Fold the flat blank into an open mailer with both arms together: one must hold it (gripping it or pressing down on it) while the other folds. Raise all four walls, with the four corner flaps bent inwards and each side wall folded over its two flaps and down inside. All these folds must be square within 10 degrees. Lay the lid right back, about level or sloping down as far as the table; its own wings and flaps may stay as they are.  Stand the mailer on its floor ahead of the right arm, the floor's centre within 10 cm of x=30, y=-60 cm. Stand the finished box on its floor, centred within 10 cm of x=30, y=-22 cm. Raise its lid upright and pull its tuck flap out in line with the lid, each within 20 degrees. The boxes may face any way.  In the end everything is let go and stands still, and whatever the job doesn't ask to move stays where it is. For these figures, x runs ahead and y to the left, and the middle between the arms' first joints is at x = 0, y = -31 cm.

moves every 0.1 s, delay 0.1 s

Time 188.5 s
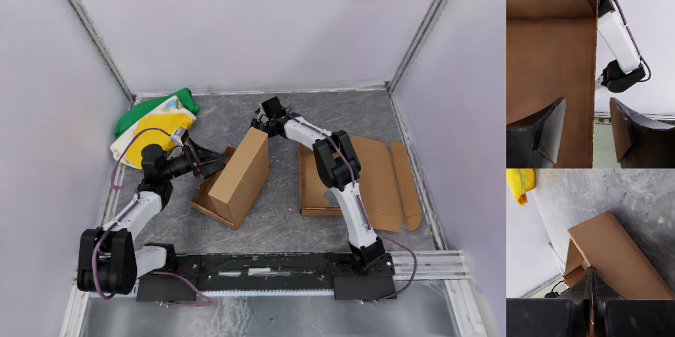C561 R477729399420560508559580493000 L472685361589508545509400500047

R502505500 L514497505
R502505500 L511498505
R502505500 L510499505
R502504500 L511499503
R502505500 L512500502
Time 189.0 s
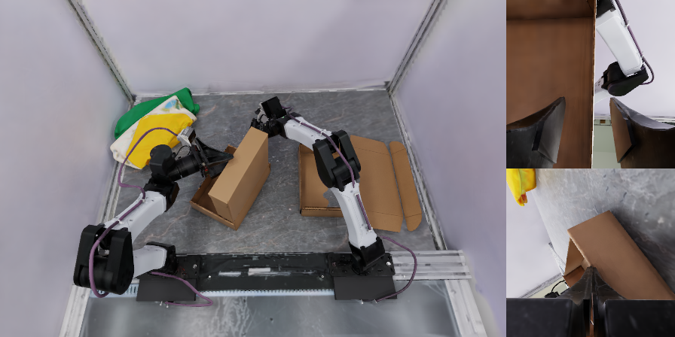C561 R477729399420560508559580493000 L478684361588508546509400499047

R502505500 L511500502
R502505500 L511500503
R502505500 L510500503
R502505500 L507500503
R502505500 L505499503
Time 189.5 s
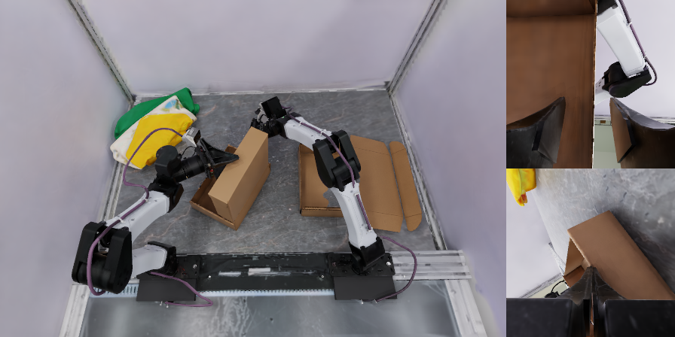C561 R477729399420560508559580493000 L481685360589508546509400499047

R502505500 L503499503
R502504500 L503499502
R502505500 L503499502
R502505500 L503499502
R502505500 L502499501
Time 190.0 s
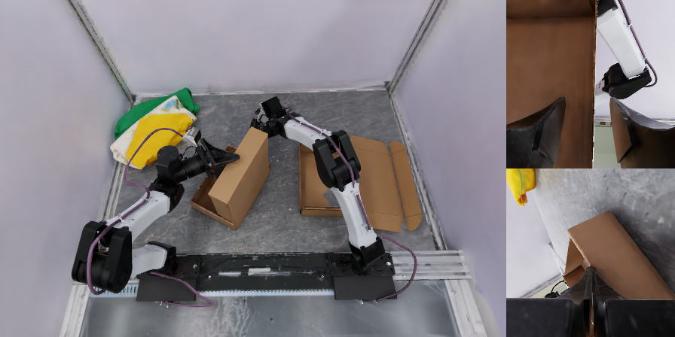C561 R477729399420560508559580493000 L482685361588508547509400499047

R502505500 L501498501
R502505500 L501497501
R502505500 L501497501
R502505500 L501498501
R502505500 L500498501
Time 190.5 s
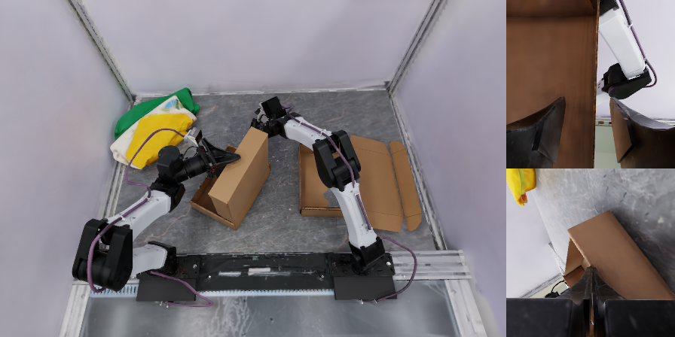C561 R477729399420560508559580493000 L482685361588508546508400500047

R502505500 L500498501
R502505500 L500498501
R502505500 L500498501
R502505500 L500498501
R502505500 L500498501501499500460
R502505500 L500498501501499500460
R502505500 L500498500501500500464
R502505500 L500498500501500500494
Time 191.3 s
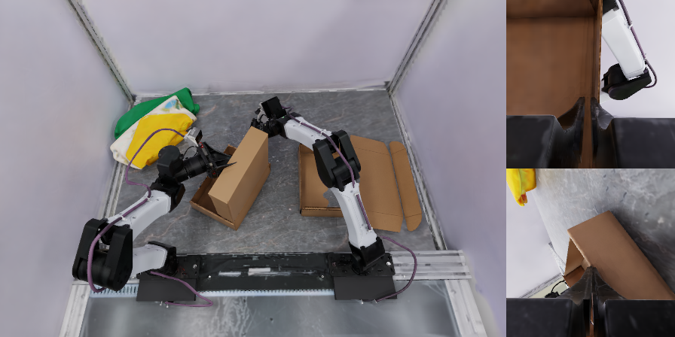C561 R477729399420560508559580493000 L482685361588508547508400500004

R502505500
R502504500
R502505500
R502505500
R502505500
R502504500
R502505500
R502505500 L500497499504500507499
R502505500 L501494499508500514499
R502504500 L501493498511500521499
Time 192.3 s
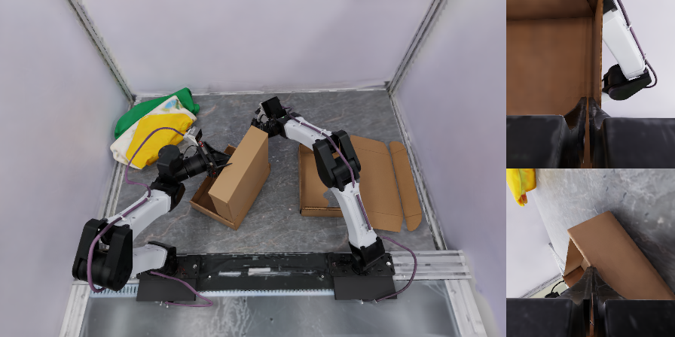C561 R477729399420560508559580493000 L482684362588508547511401498002

R502505499 L501494496512500524499
R502505499 L500495495513500526499
R501505499 L499496494513500526499
R502505499 L499496494513500527499
R502505499 L499497494514500527499
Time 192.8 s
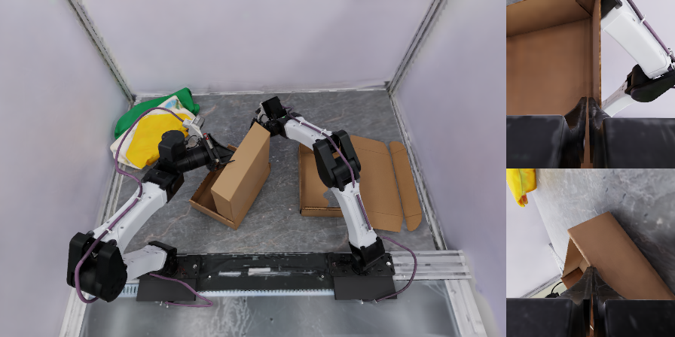C561 R477729400420560508559580493000 L484681362584525549537409484002

R501505499 L499498493514500527499
R501505499 L498499493514500527499
R501505499 L498500493514500527499
R501505499 L497501494514500528499
R502505499 L498501495514499528499
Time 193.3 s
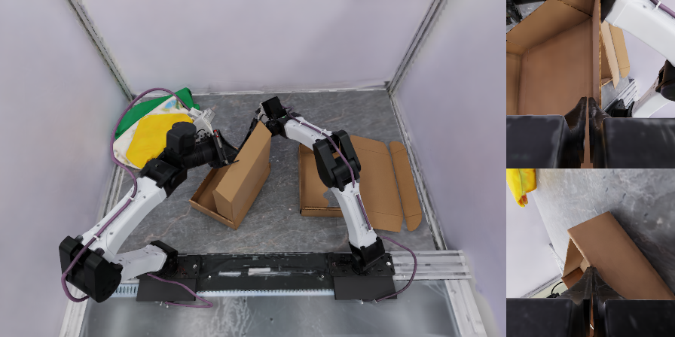C561 R477729400420560508559580492000 L486678360574541554563428469002

R502505499 L499502496513499527499
R502505499 L500503497513499527499
R502505500 L499504498513498527499
R502505500 L499505499513498528499
R502504500 L498506500513498528499
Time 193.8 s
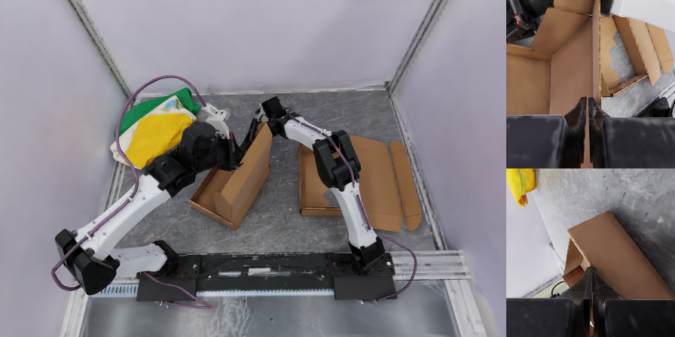C561 R477729399420560508559580492000 L489676358560552561580457458002

R502505500 L498507500513498529499
R502505500 L497508501514498529499
R502505500 L497509501514498530499
R502505500 L496510501514498531499
R502505500 L494510503510498525499
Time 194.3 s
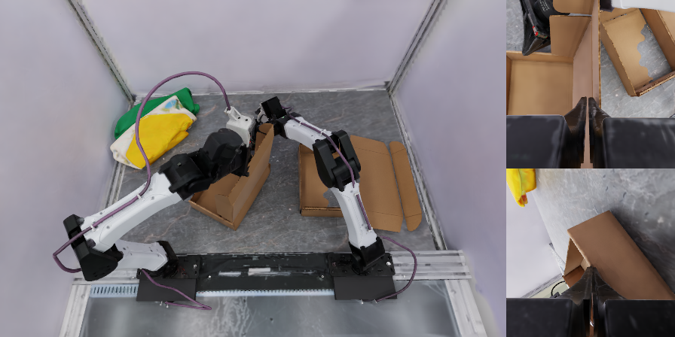C561 R477729399420560508559580492000 L492674356545556569587488453002

R502505500 L492511505507498518499
R502505500 L489511506503499512499
R502505500 L491511505502499510499
R502505500 L492511505501499509499
R503505500 L493512504501499508499
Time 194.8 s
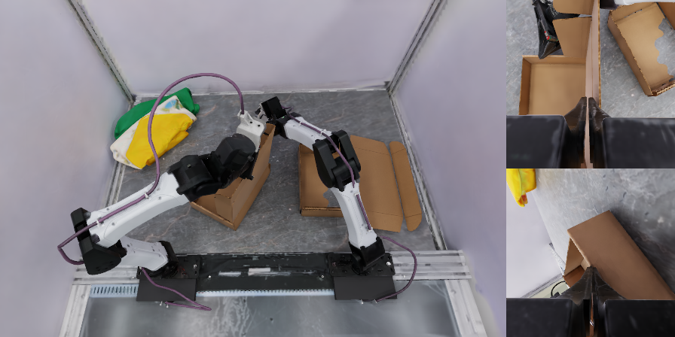C561 R477729399420560508559580492000 L493674355538556573588502453002

R502504500 L493511504500499507499
R502505500 L496511502499500505499
R502505500 L497511501498500504499
R502505500 L498511501498500504499
R502504500 L499511500498500503499
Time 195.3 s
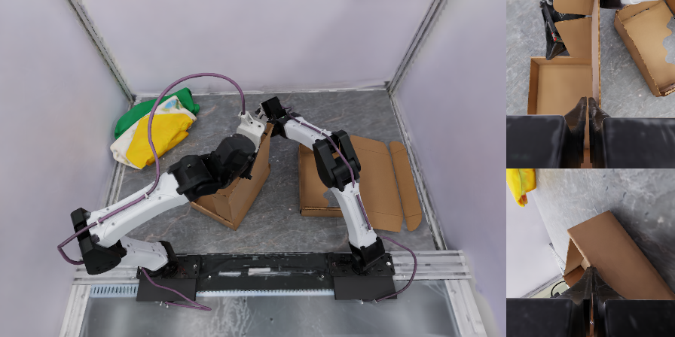C561 R477729399420560508559580492000 L491674356536556575588506453002

R502504500 L499511500498500503499
R502505500 L499511500497500502499
R502505500 L499511500497500502499
R502505500 L500511500497500502499
R502505500 L500511500497500502499
R502505500 L500511500497500502499
R502504500 L500511500497500502499
R502505500 L500505499497500502533
R502505500 L500500499497500502533
R502505500 L500499499497500502528
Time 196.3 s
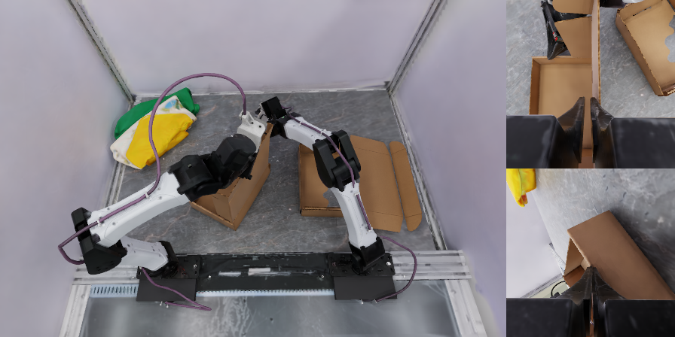C561 R477729399420560508560580492000 L491676356534558574588509453019

R502505500 L499488499
R502504500 L494479490501499495500
R502505500 L490472481501499494500
R505495503 L487465473501499494500
R508487506 L484459468502499493500
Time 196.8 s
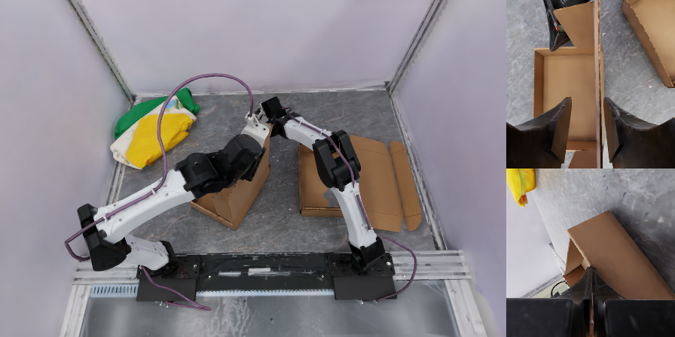C561 R477729399420560508560580492000 L490678355530562572587514452033

R515479511 L482454465502498491500
R520471516 L478454466502497490500
R529465521 L469460471501496491500
R534458526502498505500 L462466475501496492500
R526453522503496509500 L463473481501496492500
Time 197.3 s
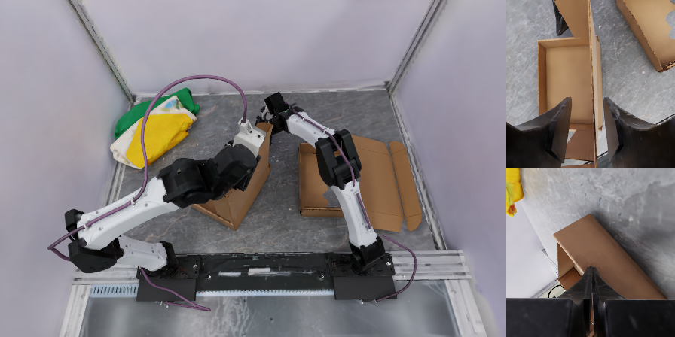C561 R485731403428569509567573487000 L486668345532561572586514450033

R518442520506494512500 L459474483501496492500
R512438517507493514500 L459476484501497492500
R508437514507492514500 L459479486500498493500
R501443509506492515500 L468483489500498493500
R495448504505492515500 L472486490500498493500
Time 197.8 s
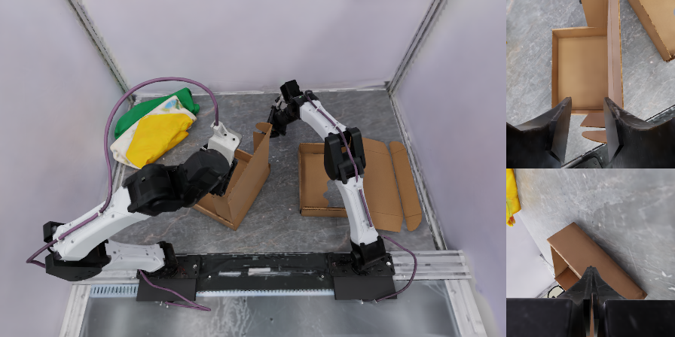C561 R498727412431572510570569485000 L473663340532560573587513452033

R489452499505492516500 L477489491500499494500
R485453499506492516500 L479490491499500495500
R484451500507493517500 L479490491499500495500
R483450502507493517500 L482491491499501495500
R484452502507494517500 L484491491500501494500
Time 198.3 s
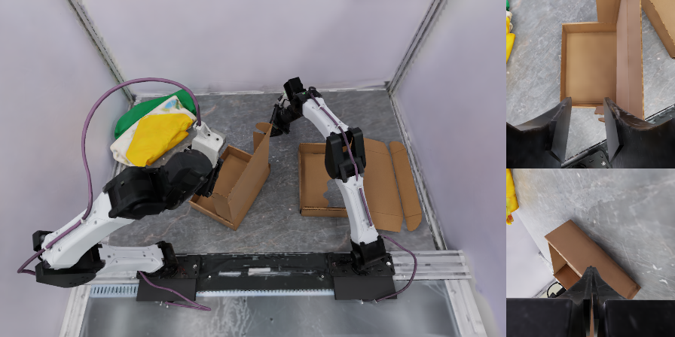C561 R500727412431572508571569484000 L466661338530560574588513454033

R485456501507494515500 L485490492500501493500
R488468497504495512500 L485490492500501493500
R491474495502496510500 L486491492500501494500
R494477496502497508500 L490493492499501495500
R496481497501498506500 L493494493499501495500
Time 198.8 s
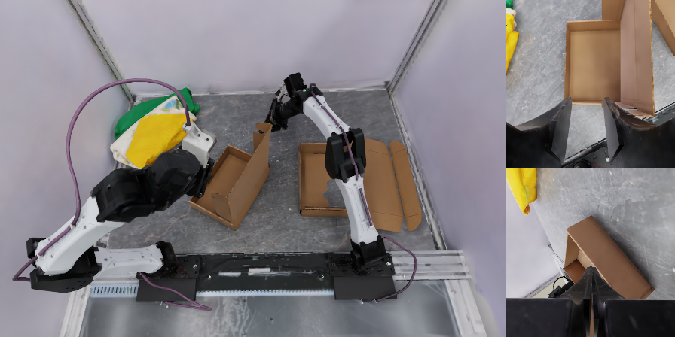C561 R497719413424565509564576490000 L462660338531559574588512454033

R498489497500499503500 L495494494500501494500
R499500497 L496493494500500494500
R500507498 L497493494500500494500
R501508499 L497493494500500494500
R502508499 L497493495500500494500
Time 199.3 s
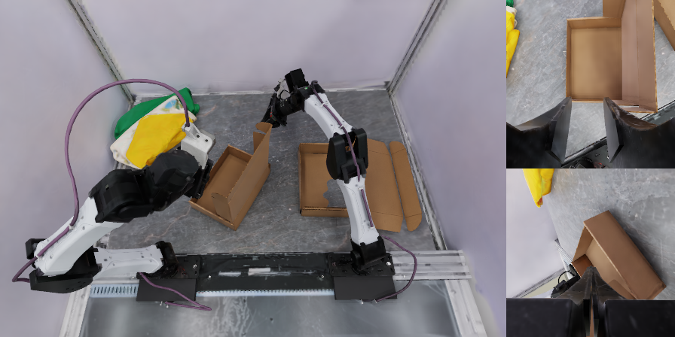C561 R495713413421560509560580494000 L461660337531560574587513453033

R502508500 L498494496500500494500
R501508499 L500496497500500496500
R501507499 L502498499
R501508499 L503500501
R501507500 L503500501
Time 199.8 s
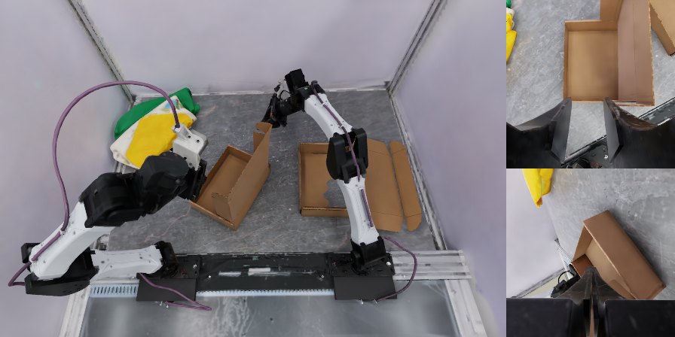C561 R496714412421560508560580493000 L460658336534558574588508453033

R501505500 L503500501
R501505501 L503500501
R501505501 L502500502
R501505501
R500504500
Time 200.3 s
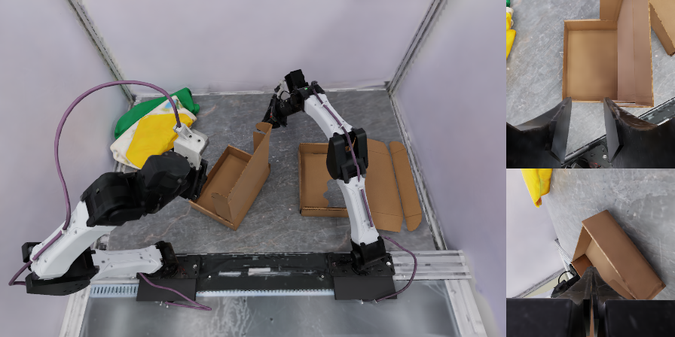C561 R496714412421561508560579492000 L460659336534559574588508453033

R500504500
R500503500
R500503500
R500503500
R500503500
R500502501
R500502500
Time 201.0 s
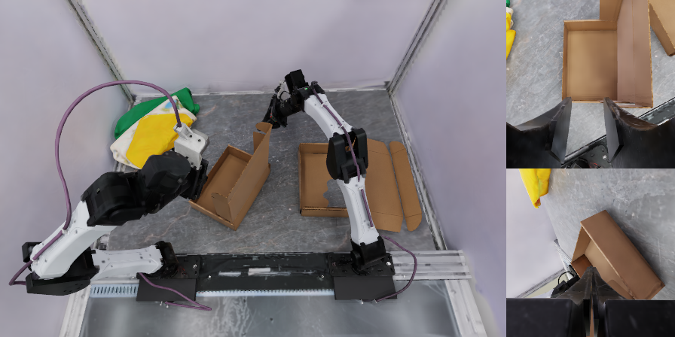C561 R496714412421561508561579492000 L460659336534558574588508453033

hold
hold
hold
hold
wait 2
R500498501501500500540 L499500500500500500540
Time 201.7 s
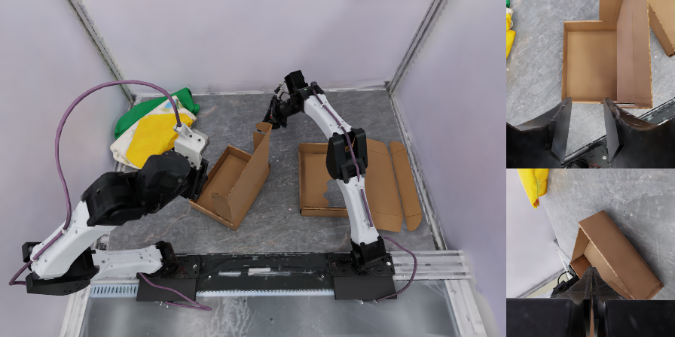C561 R496715412422562508561579491000 L460659336534558574588508453034

R500499501501500500540 L499500500500500500540
R500498501501500500540 L499500500500500500540
R500498501501500500540 L500500499500500500515
R500499501501500500540 L500500499500500500510
R500499500501500500532
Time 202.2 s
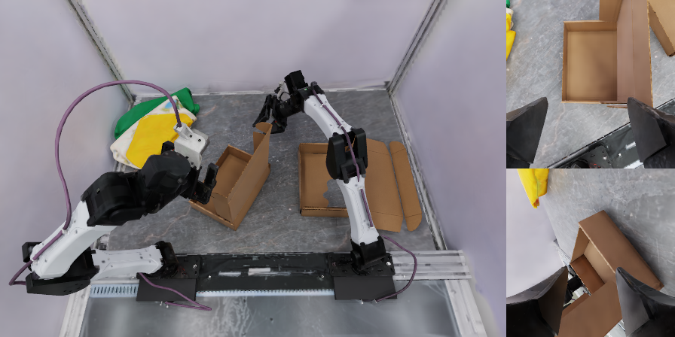C561 R496715412422562508561579491065 L460659336534558574588508453085

R500499500501500500510
hold
hold
hold
hold
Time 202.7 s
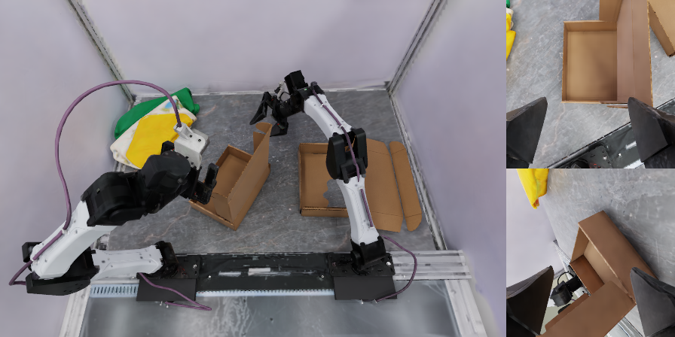C561 R496716412422562508561579491086 L460659336534558574588508453085

R500497500
R500496501
R500496501
R500496501
R499496500
R500496501
R499496501
R500496501
R499496500
R500496501
R500496501
R500496501
R500496500
R500496500
R500497500
R500497500
R500497500
R500497500
R500497500
R500497500
R500497500
hold
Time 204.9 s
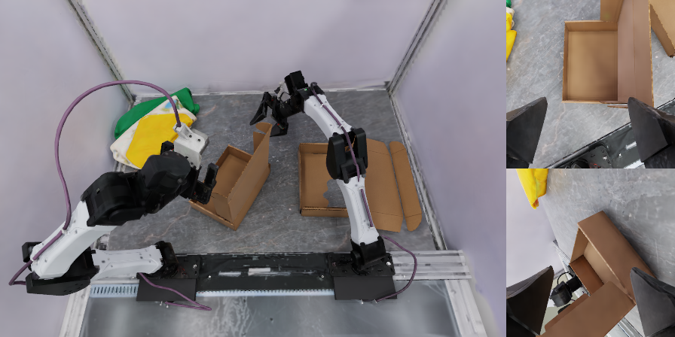C561 R496716412422562508561579491086 L460659336533558574588508454085

hold
hold
hold
hold
hold
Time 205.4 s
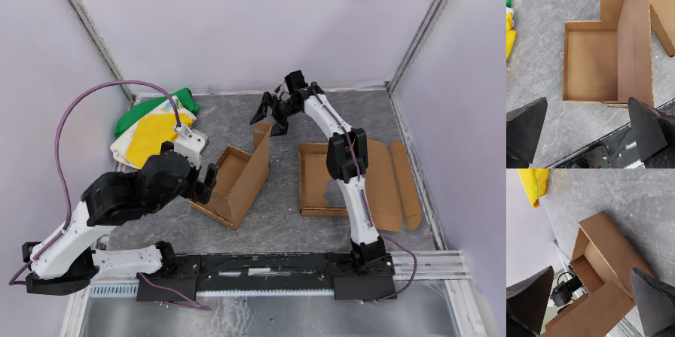C561 R496715412422562508561579492086 L460659336533558574588508454085

done
